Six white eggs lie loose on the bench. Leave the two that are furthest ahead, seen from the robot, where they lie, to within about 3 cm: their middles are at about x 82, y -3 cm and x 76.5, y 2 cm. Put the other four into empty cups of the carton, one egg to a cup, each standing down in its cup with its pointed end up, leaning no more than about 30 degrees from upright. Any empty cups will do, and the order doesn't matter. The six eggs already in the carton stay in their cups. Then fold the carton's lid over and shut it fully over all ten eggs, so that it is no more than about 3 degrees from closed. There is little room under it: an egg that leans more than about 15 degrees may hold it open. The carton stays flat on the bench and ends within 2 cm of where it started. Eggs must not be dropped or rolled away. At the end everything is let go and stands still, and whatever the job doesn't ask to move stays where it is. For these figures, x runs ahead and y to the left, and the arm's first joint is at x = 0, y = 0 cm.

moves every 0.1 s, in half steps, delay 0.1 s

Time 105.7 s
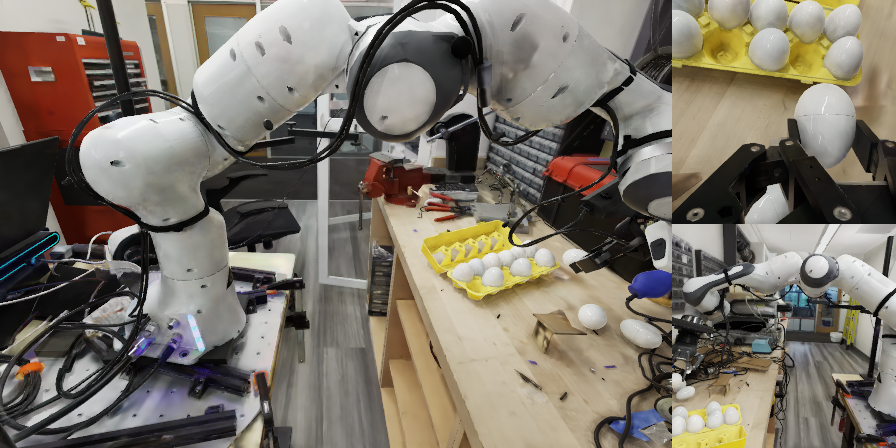C526 R629588394498578562586469542043e516500356

R354506517511490487490
R366504512510492477490
R375488505511494469490
R402480501507464444490
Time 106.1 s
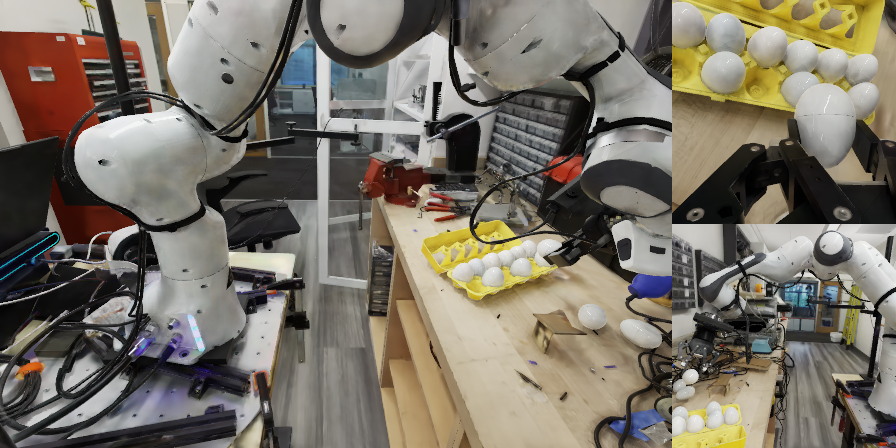C526 R614586396500573568580459544043e507483353

R424482497499436422490
R448488497494414405490
R466492501493406397490
R476498502491400393490
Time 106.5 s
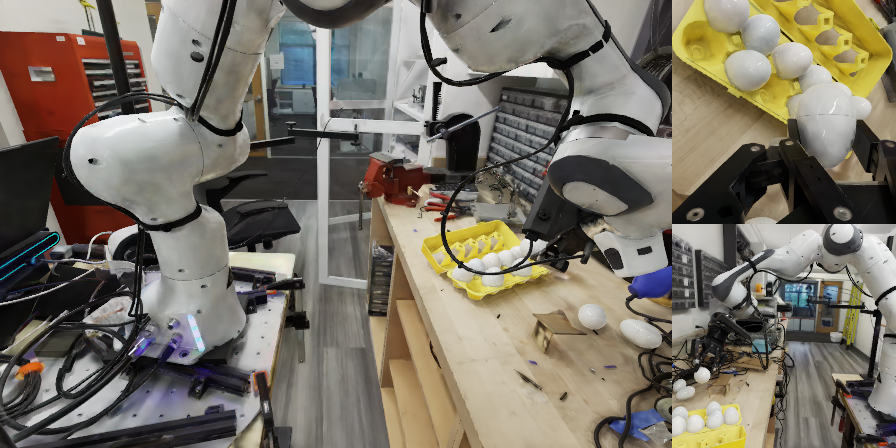C526 R606584395503571571544435563043e500476350

R478500500489398393490
R480502498488396390490
R484502499488396390490
R486504501490394391490
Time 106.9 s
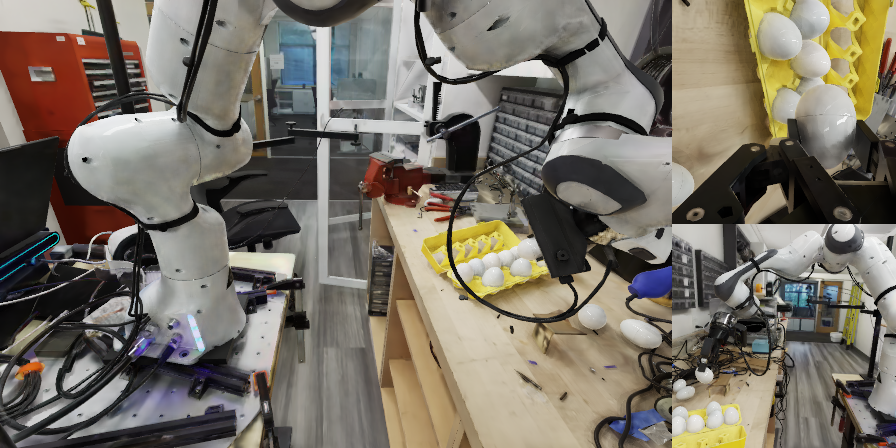C526 R605583396504571571472433568043e499475347

R490506501490394391490
R466508501496424409490
R440508503502452428490
R413516502507474442490
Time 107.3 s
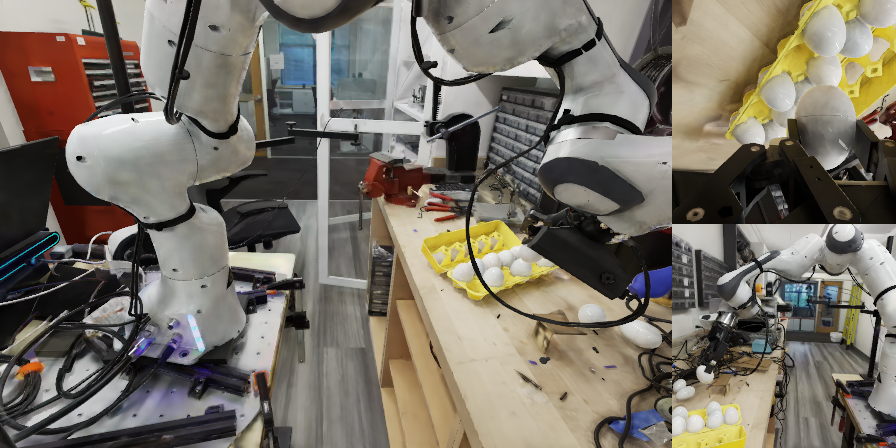C526 R603582396505570571418462543043e497475343

R395522503509486449490
R402522501504492460490
R405534502499494464490
R415542505497496466490
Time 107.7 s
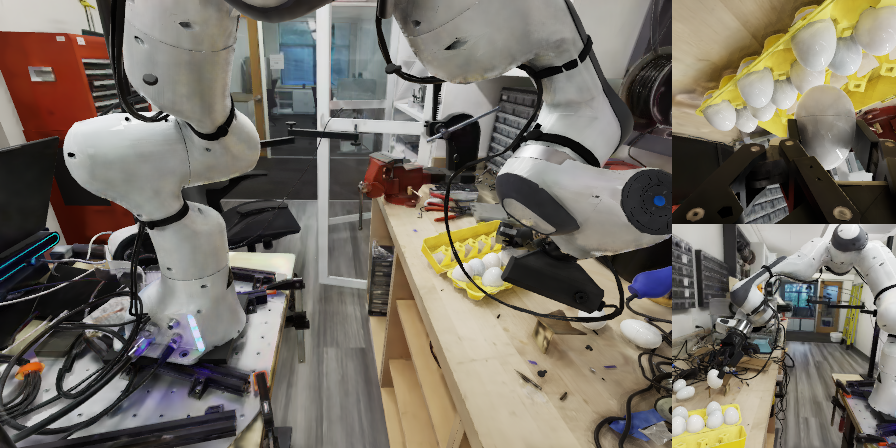C526 R594585397514561578408479533043e491473336

R425546507497496468490
R435542506496496474490
R453540506498498480490
R469536507497500484490
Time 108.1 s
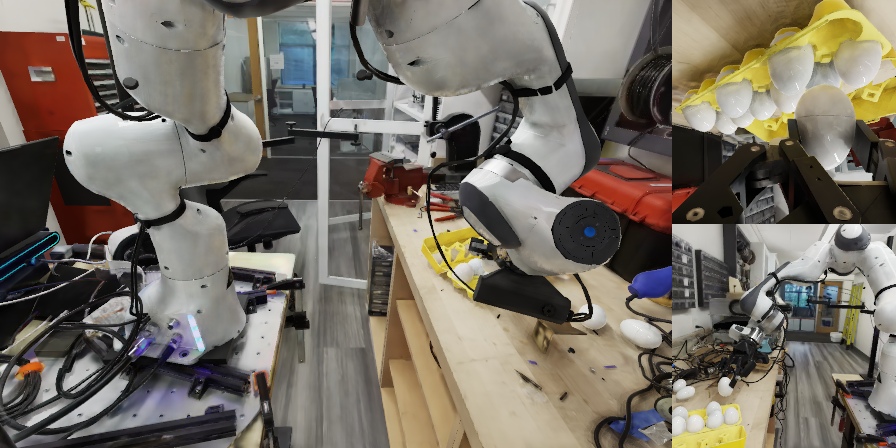C526 R585591398520558579405490530043e488473333

R477534508497500488490
R481530508497500488490
R483526509497500490490
R485524507497502490490
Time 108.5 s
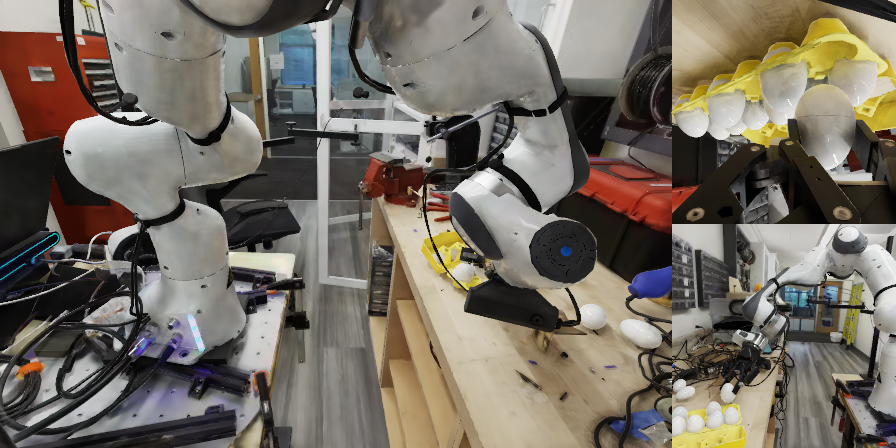C526 R583595399521556580405494529043e488476330

R485524507497502490490
R483522507497502492490
R484516505495502492490
R484510503495502493490
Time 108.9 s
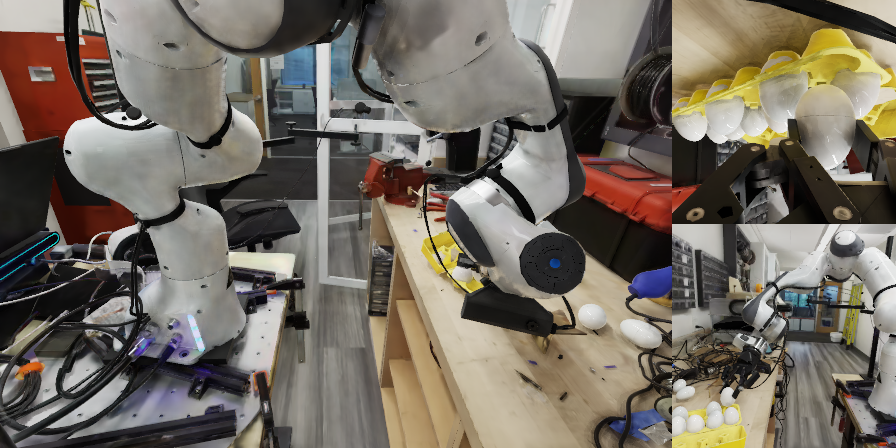C526 R583598400523555580405496530043e490478328

R484506501495500493490
R484504501494500495490
R484504499494500495490
R484504499494500495490
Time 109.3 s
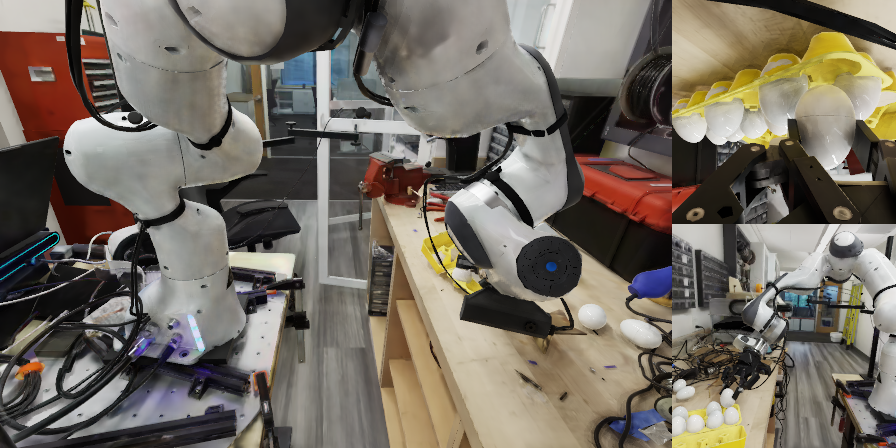C526 R583599400523555580405497530043e490479327

R486502499494502495490
R488500499
R492500499
R496498498
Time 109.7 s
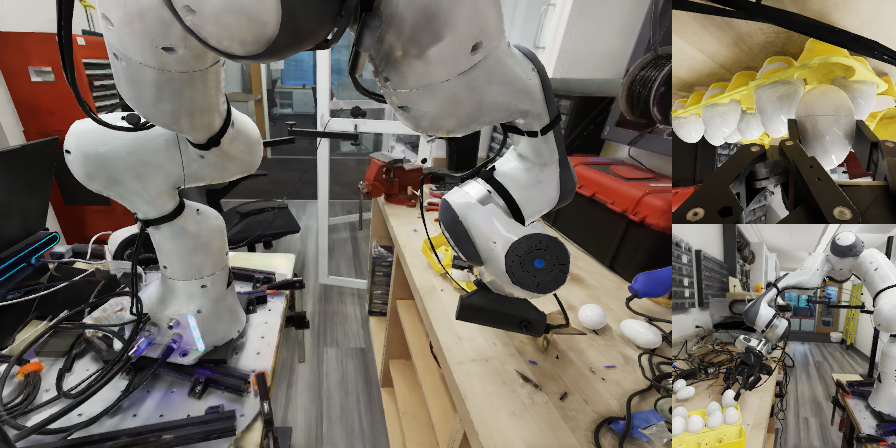C526 R581599400525556579405499530043e489479327

hold
hold
hold
hold
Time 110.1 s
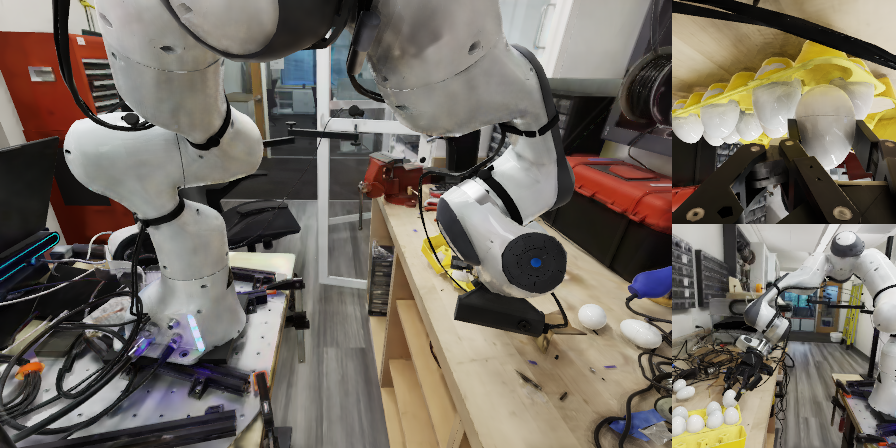C526 R581599400525556579405500530043e489478326

hold
hold
hold
hold
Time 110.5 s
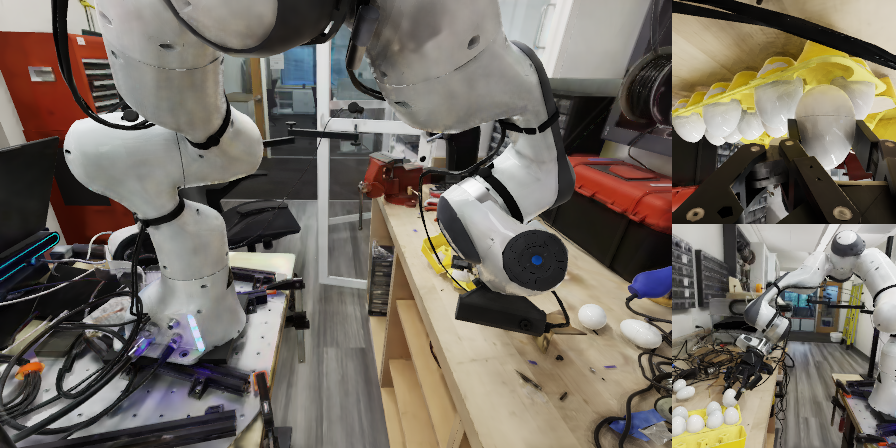C526 R581599399525557579405500530043e488478327

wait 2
R500506502
R500512502
R500518500
R502524500
R504530498
R506532499
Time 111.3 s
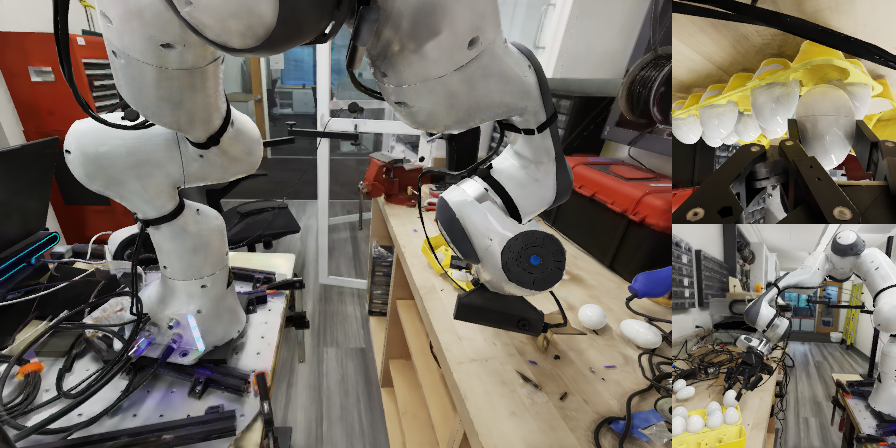C526 R580599400524557579405499530043e489478327

R508534499
R510536499
R512536497
R514538497
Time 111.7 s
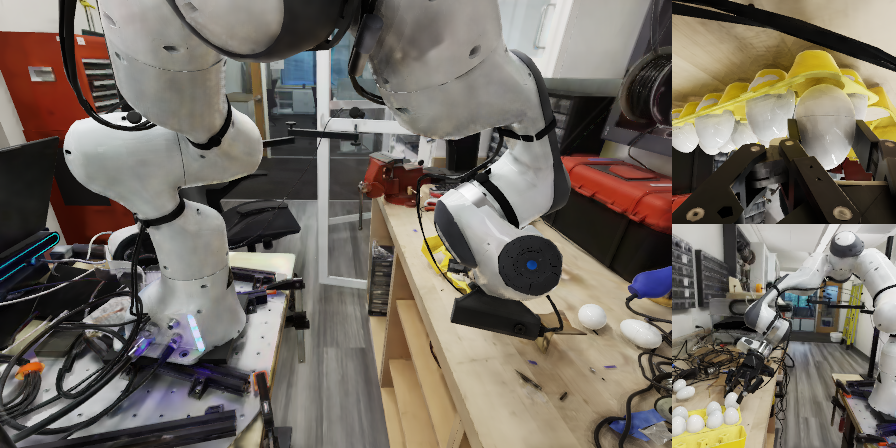C526 R579602400524557578405499530043e490479327

R516532497
R516532499
R516532499
R516530499
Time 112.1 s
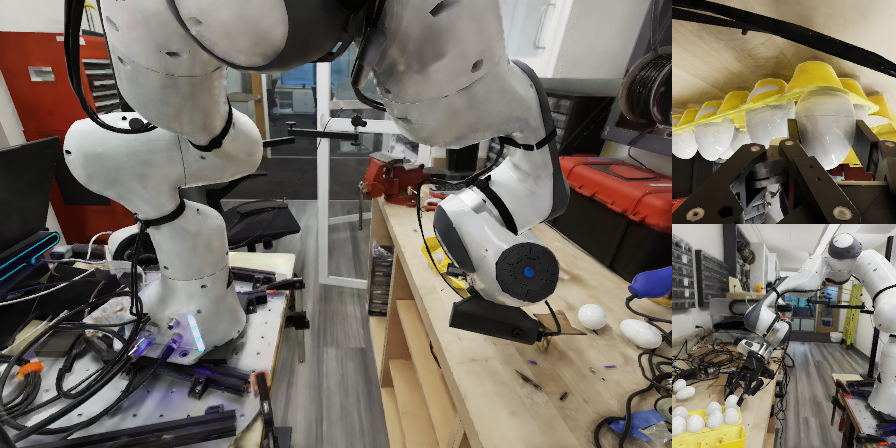C526 R579604400524557578405498530043e491480326

R514528499
R514526499
R514522499
R512522499
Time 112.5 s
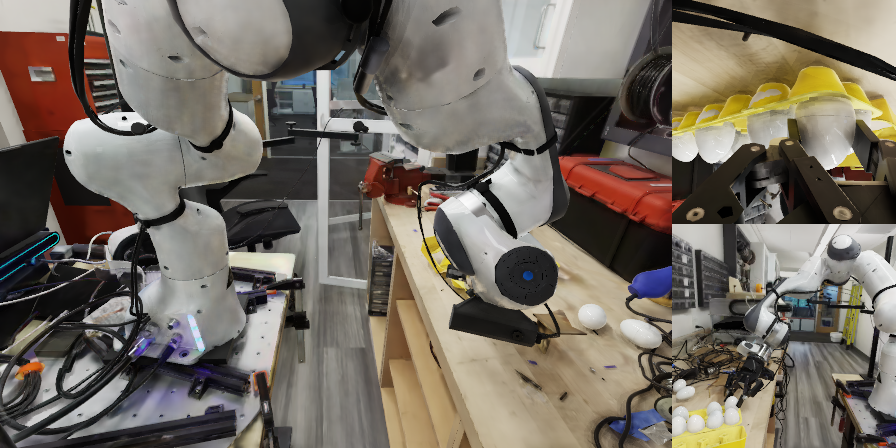C526 R580605400524557579405499530043e491482326

R512520497
R512518499
R510512499
R506506501
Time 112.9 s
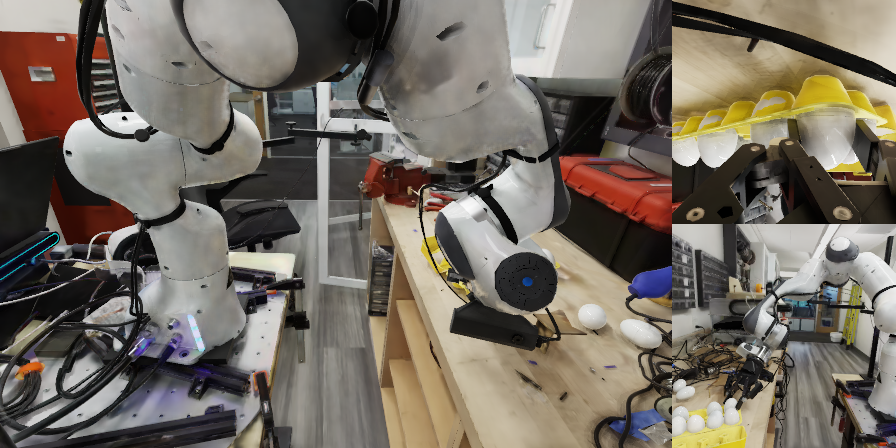C526 R581607400525557579405499531043e492483325

R504502500
hold
hold
hold
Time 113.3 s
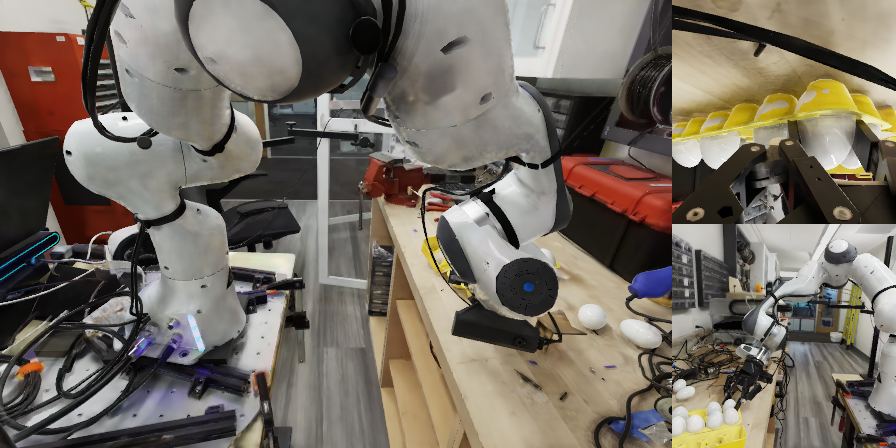C526 R581608400525556579405500530043e493485324

hold
hold
R498498500500500502514
R498498500500500502511
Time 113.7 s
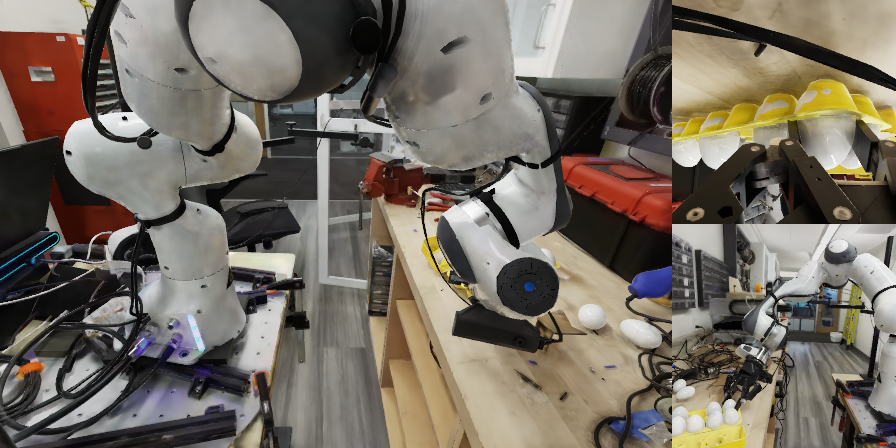C526 R581608400525556579405500530043e493485324

R498498500500500502511
hold
hold
hold
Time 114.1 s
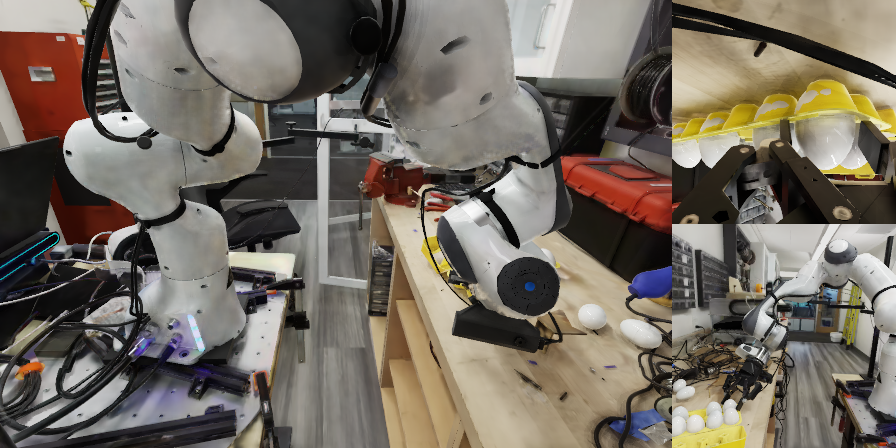C526 R581608400525556579405500530054e493485324

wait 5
R497484494496498500500
R495468490492496499500
R491442491482492498500
R486420495474486496500
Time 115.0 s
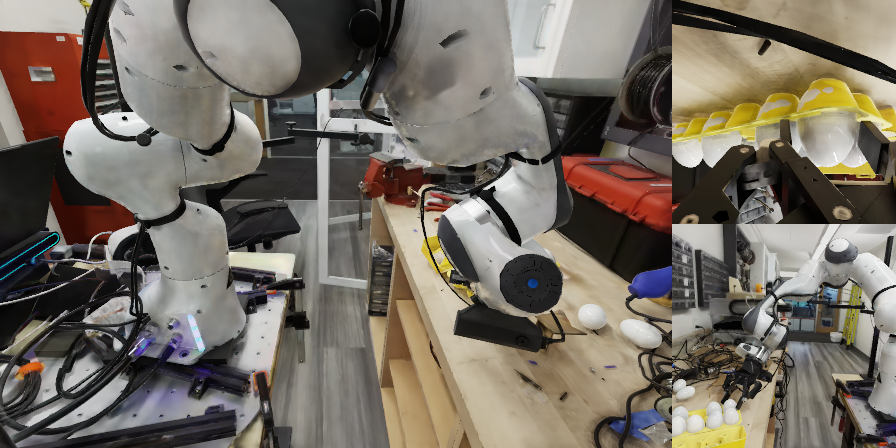C526 R582607399525558578405500530054e492483326

R477410514462482497500
R467410527452478496500
R462424543446478495495
R460438549442478495495
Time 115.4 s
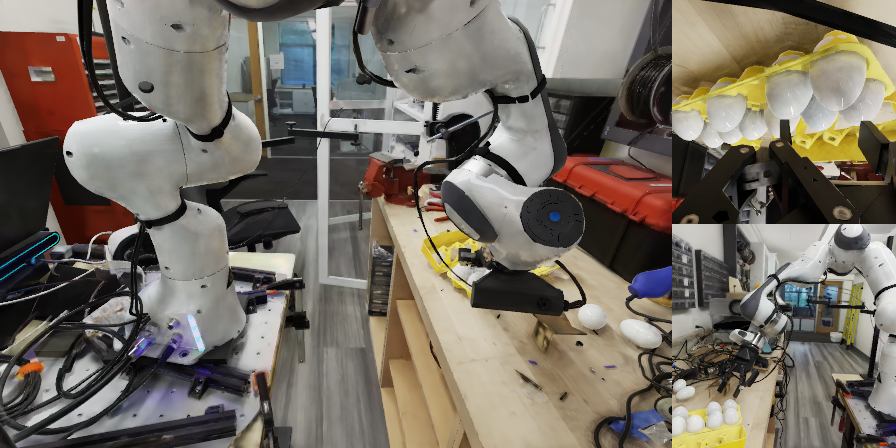C526 R583593402520570569402509520053e488470340

R463456551440480493488
R468468549441482491492
R474480548443484489487
R478484548443486489493
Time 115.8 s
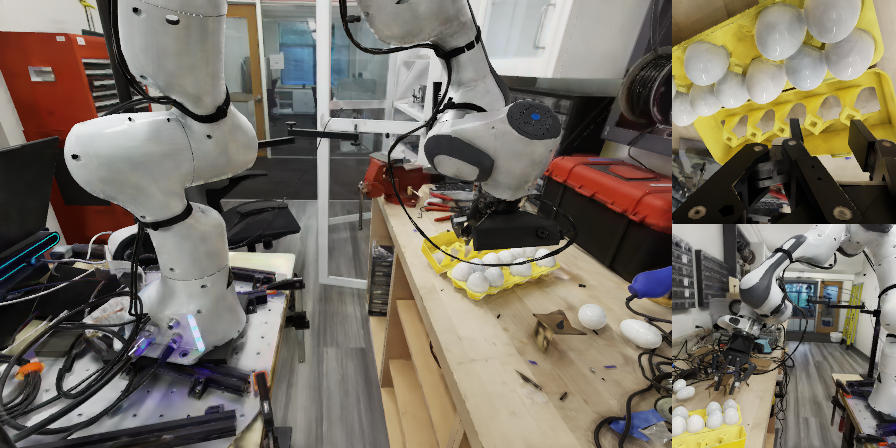C526 R580587413516584552401515506039e483460357

R481490551445486487487
R485494553447486485493
R487498557449486483488
R491502559451486484493
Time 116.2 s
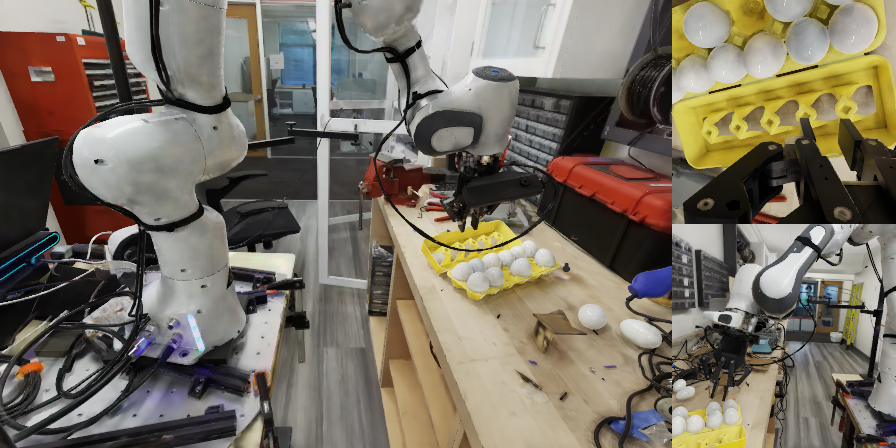C526 R578585424518595524403521489024e479457372

R497506562453486482488
R500510564453486482493
R503516562453486484488
R505522563453488484492
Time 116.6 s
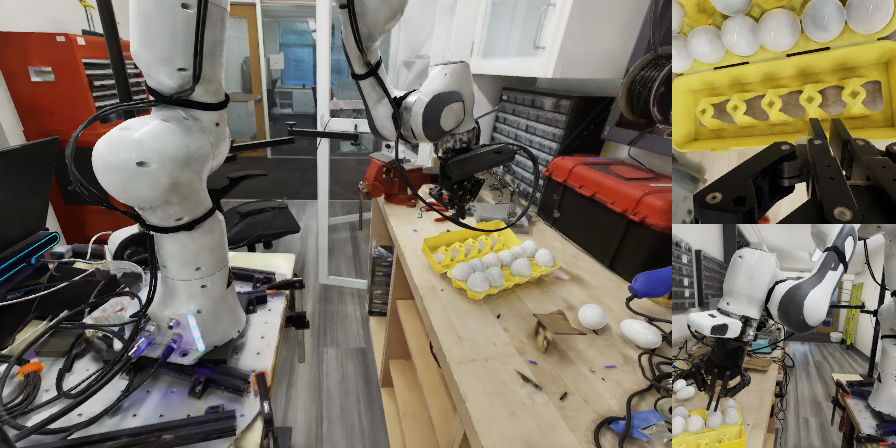C526 R577584434527596505407528477010e478457379

R510532565453486484491
R512542565453486484500
R516554564453486484500
R519562562453486484500
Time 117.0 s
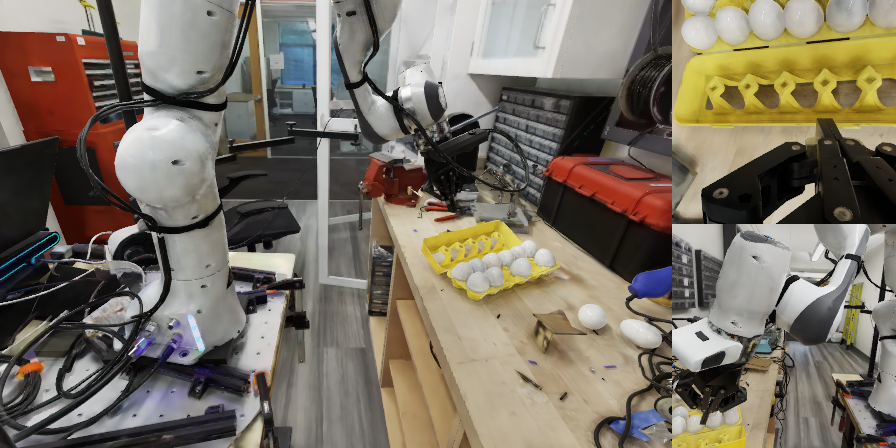C526 R577584444538591485413531462000e480460388

R521572556453484482500
R522580552454484480500
R523590538456484480500
R524594526461486483500
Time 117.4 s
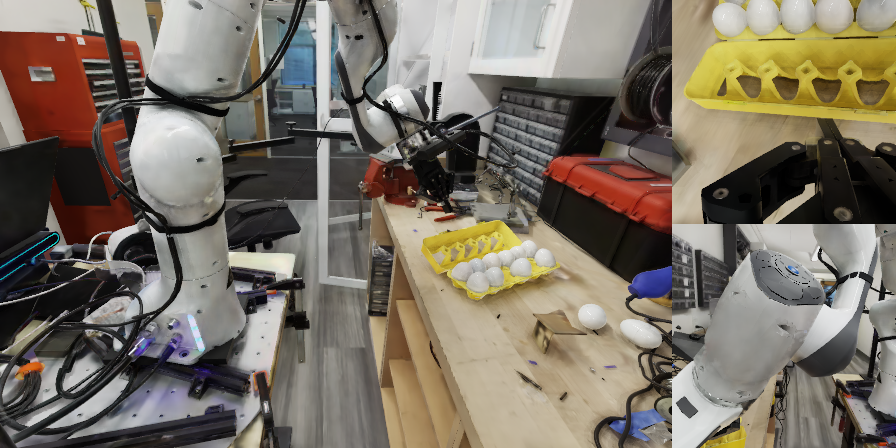C526 R578589453551580469420531448000e485467398

R523590514467488487500
R520584500477492492500
R517572491482496496500
R511562487488498499500
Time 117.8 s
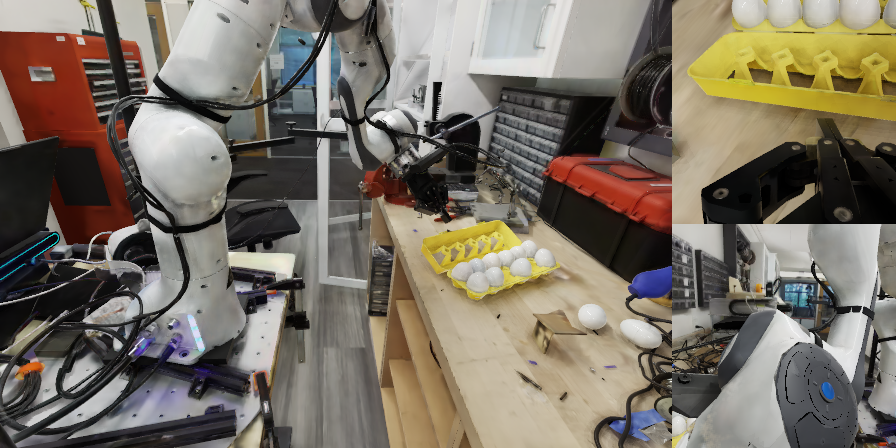C526 R581599457561569461427529438000e489475408

R507554485490500501500
R503550486490500501500
R501550486492500501500
R499550488492498501500
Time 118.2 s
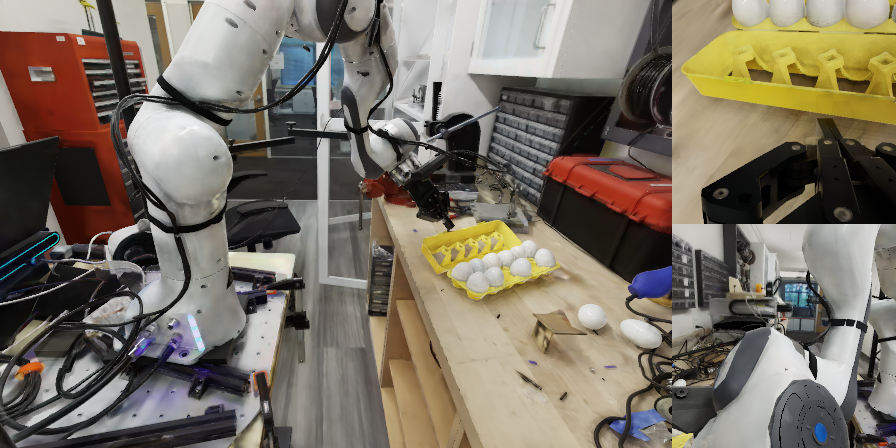C526 R583602456562567460428529437000e491478410

R497552486492498501500
R495546488492500503500
R495542490494500503500
R495536492494500503500
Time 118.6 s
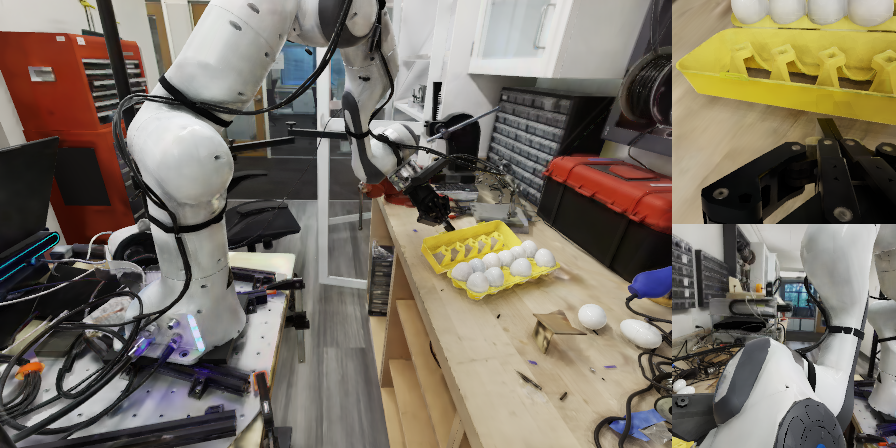C526 R584605455564566459429529435000e492480411

R493532491496502504500
R493532489496502504500
R491532489496502504500
R493530491496502504500
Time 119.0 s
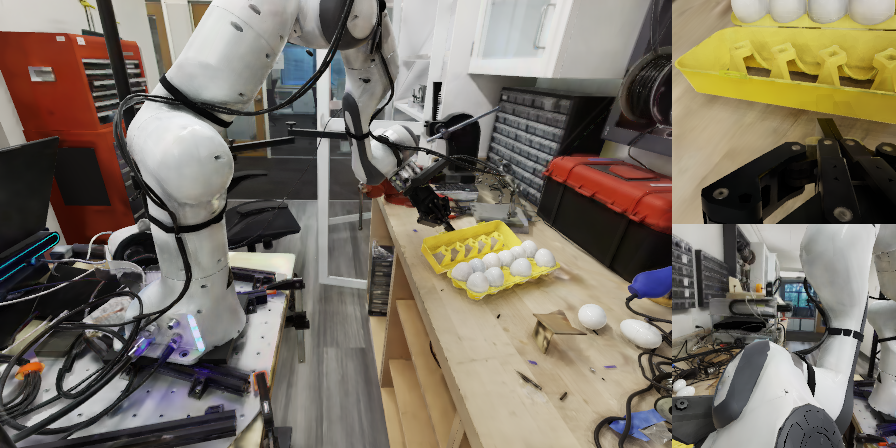C526 R584606455564565459429528435000e492481411

R495522493
R498510498
hold
R500496500
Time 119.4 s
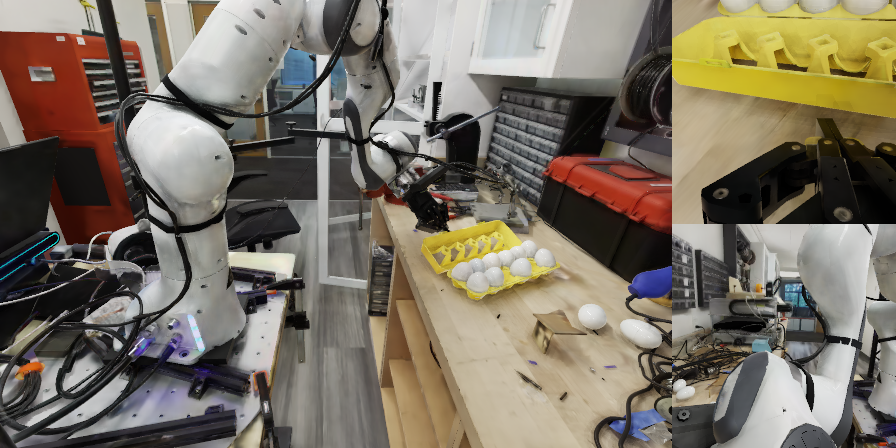C526 R583610454563565457428526435000e493483412

R498494500
R496496500
R496498498
R496498498
R496498498
R496498498
R496498498
R496498498
R496498498
R496498498
R496498498
R496498498
R498496498
R498496498
R498498498
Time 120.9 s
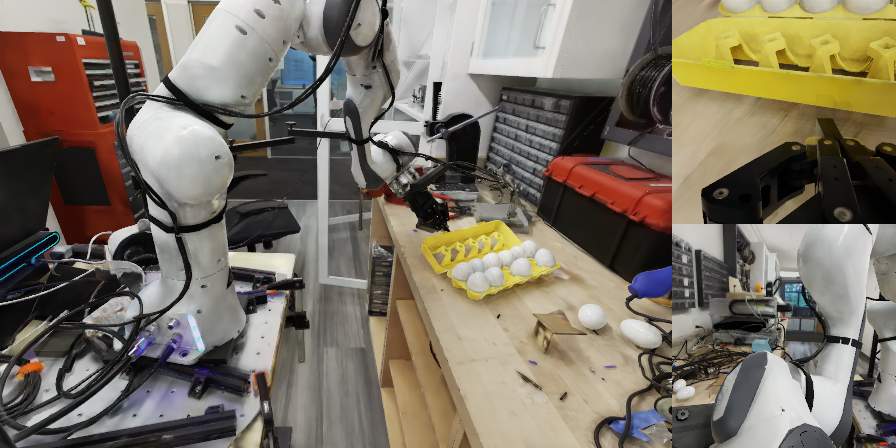C526 R583609454563565457428527436000e493483412

hold
hold
hold
hold
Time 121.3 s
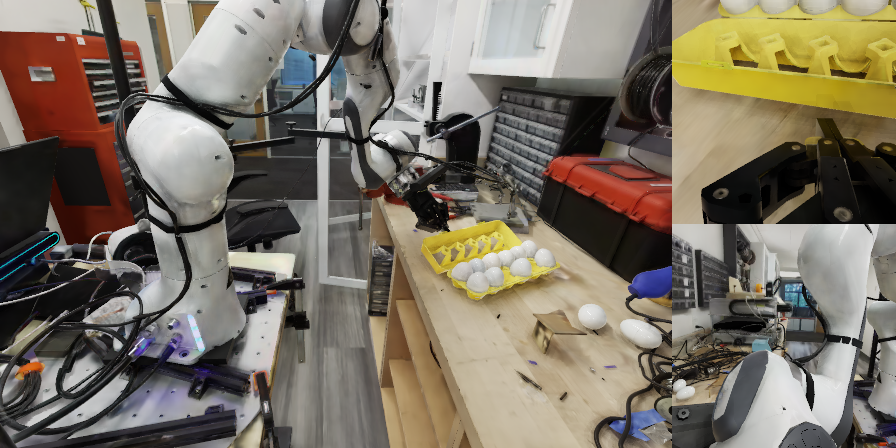C526 R583609454562565457428527436000e493482412

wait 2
R506510499
R512522495
R521528490
R529534485
R531534487
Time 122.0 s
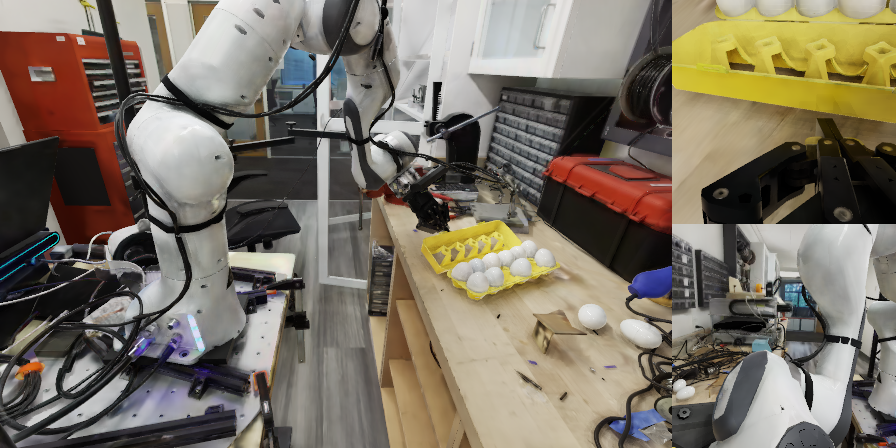C526 R583610452562565456428526436000e493483412

R533532493
R530526501
R528518506504494500500
R527508510504494500500
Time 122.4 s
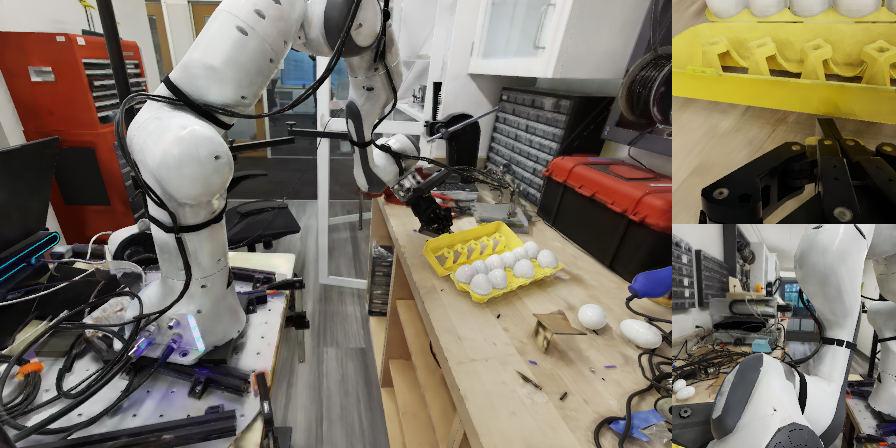C526 R584611449561565455427525437000e494483412

R525498512504494500500
R525486510506496503500
R525476508510496503500
R524466504513498507500
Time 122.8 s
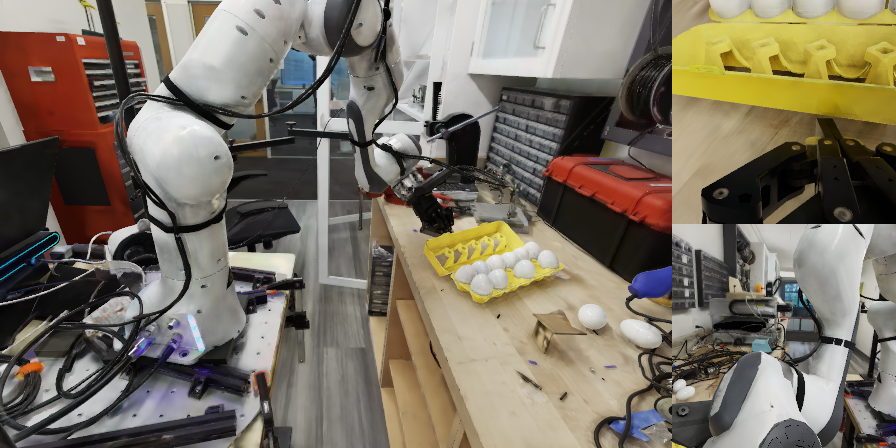C526 R586610449561565456427525436000e494483411

R520460500515500509500
R517454491519500514500
R513450487519500514500
R510450481521500516500
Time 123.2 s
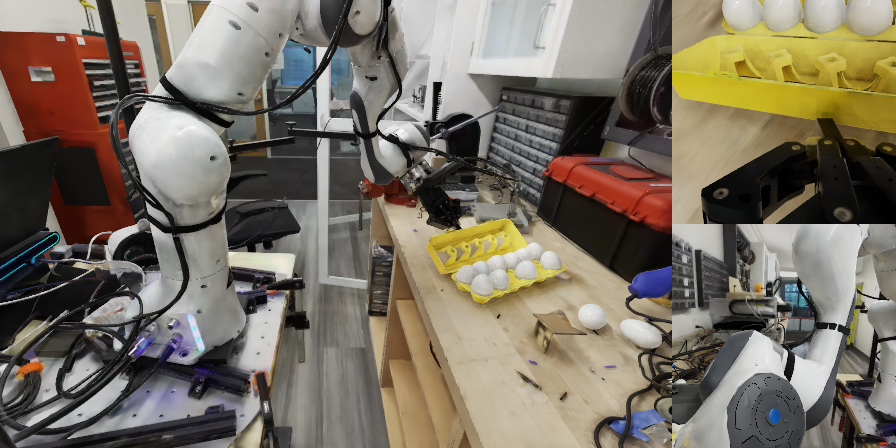C526 R589604449559570459426526438000e494479407

R508450479521502516500
R508454475521502516500
R511456471521502516500
R515462467521500516500
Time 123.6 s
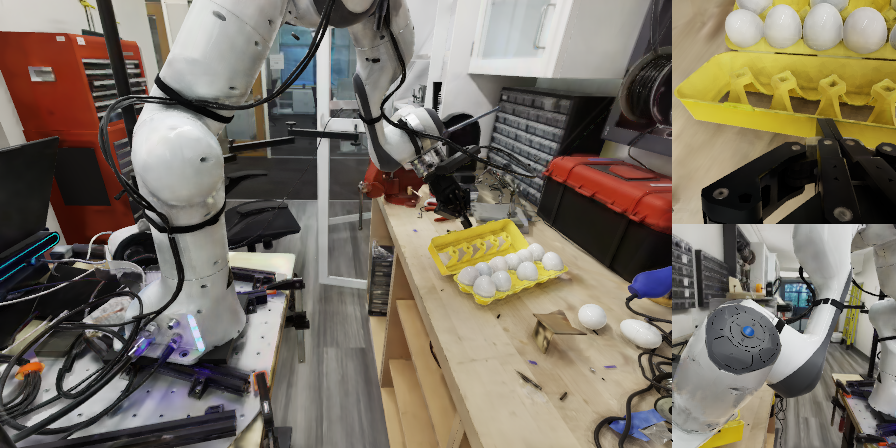C526 R591595445553577463423526442000e492473400

R517466465521500516500
R519472464523500514500
R519476462523500514500
R519482462523498514500
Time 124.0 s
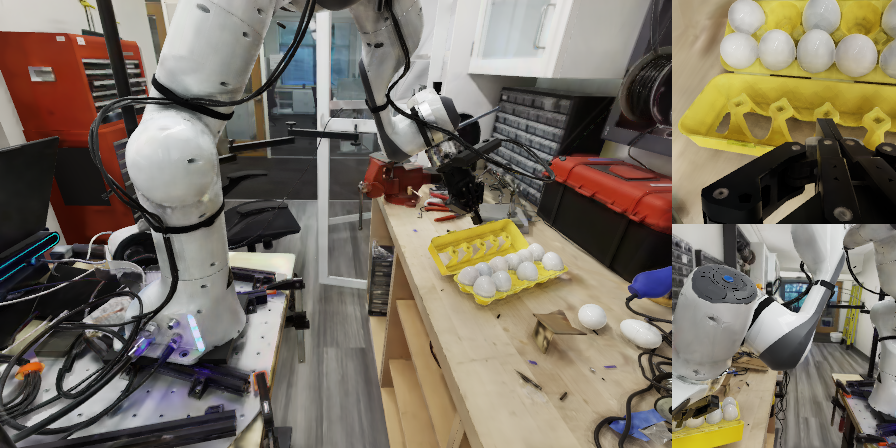C526 R594590439546583469419524446000e491469394

R522486460521498514500
R524492460521498514500
R526496460521498514500
R528502460523498514500
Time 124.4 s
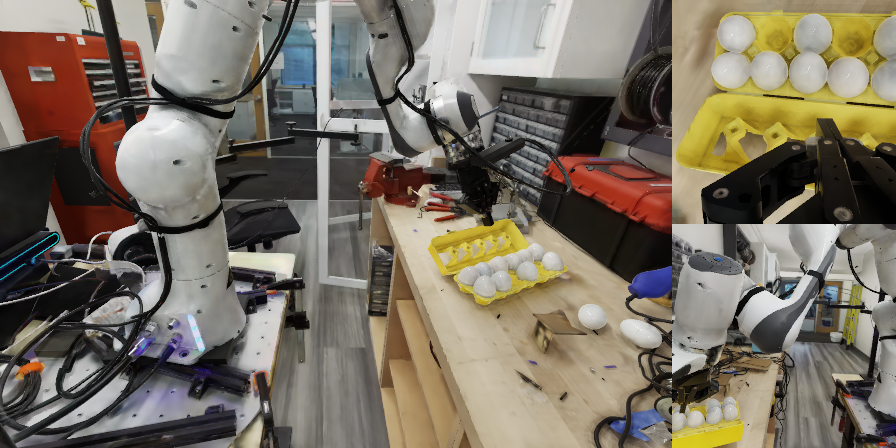C526 R597587431539589476417522449000e491467388

R530506458525498514500
R532512459525500514500
R534518459525500514500
R533526463525498514500
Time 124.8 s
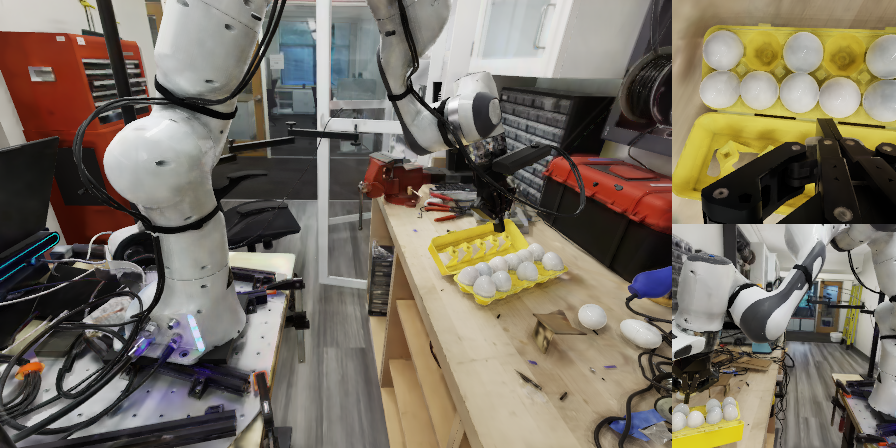C526 R600588423531594484415520452000e492467382

R537534467527498512500
R538542473527498512500
R542546478525498512500
R541538490521498508500
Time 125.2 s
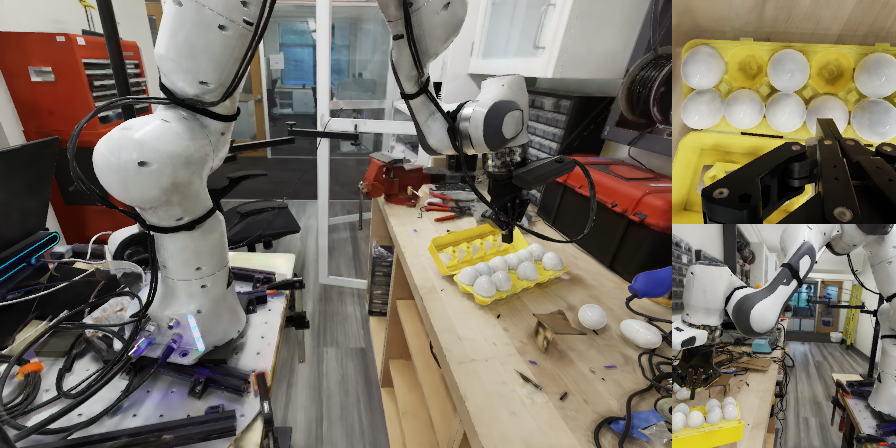C526 R601591415522597493413517454000e495468376

R543534496520500506500
R542532502518500504500
R540528504518500504500
R538526501516500503500
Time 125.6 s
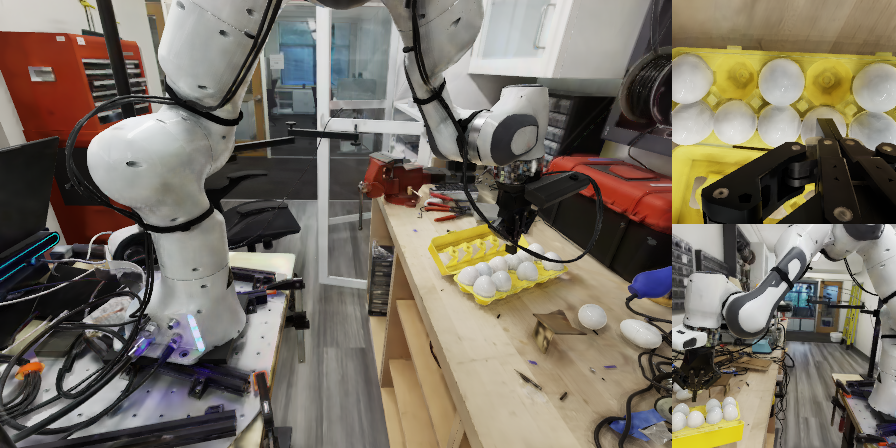C526 R603596412517599500412515455000e499471372

R538522501514500501500
R536522503512500501500
R534522505510500501500
R532524505510500501500
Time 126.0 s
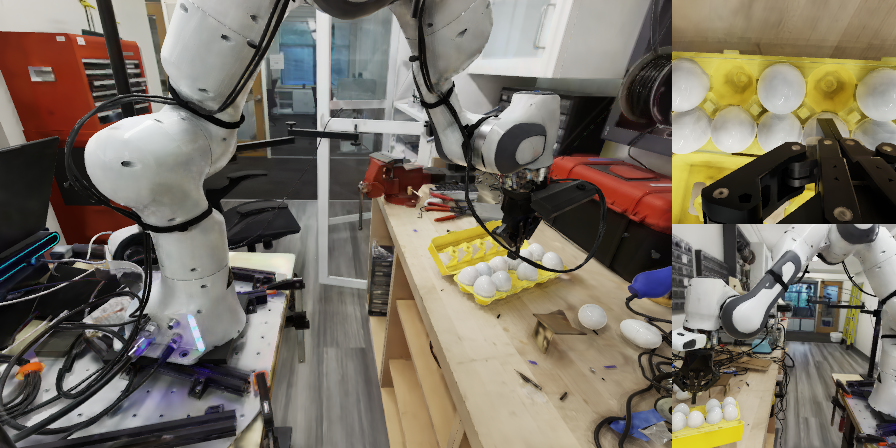C526 R604598411515599503412514456000e501473370

R530522505510500499500
R530516505508500499500
R530512505508500499500
R532508507508500497500
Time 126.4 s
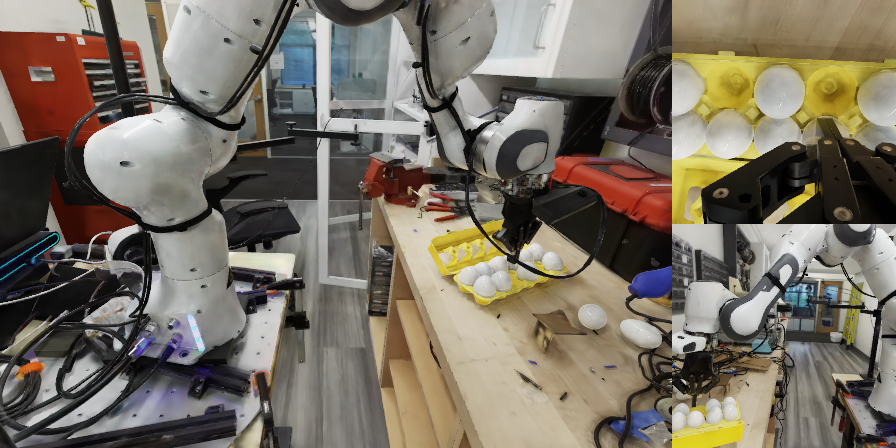C526 R604600410513599504412514456000e502474369

R529506509508500497500
R530506507506500497500
R530506507506502497500
R526506504506502497500
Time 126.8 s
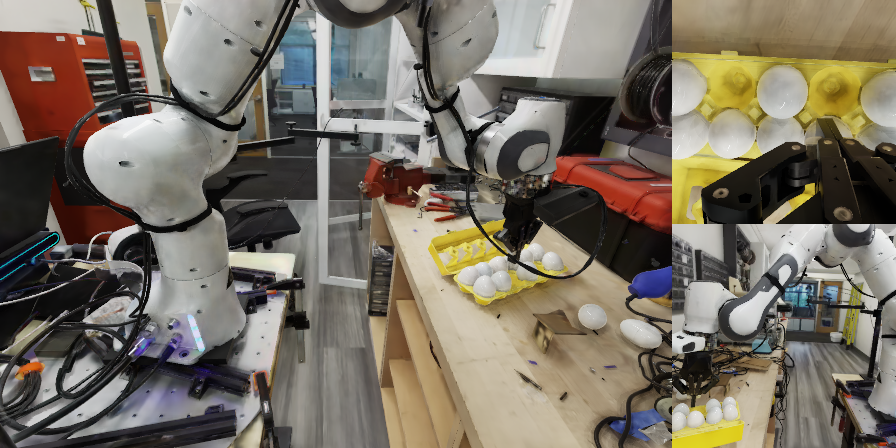C526 R605600411514599505412514456000e503475369

R520506504
R512504503
R504502502
hold
